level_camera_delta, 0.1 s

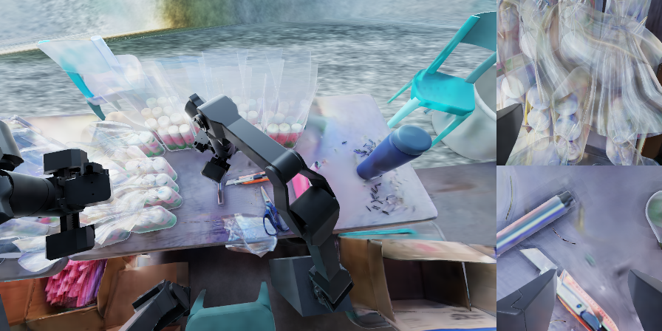R -59 533 289, 4 99 14, 43 -14 89, 45. L -327 398 109, -10 97 20, 27 22 -94, 86. Camera 635, 0 89 45, 100 0 0

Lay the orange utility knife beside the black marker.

R504503499499497500499
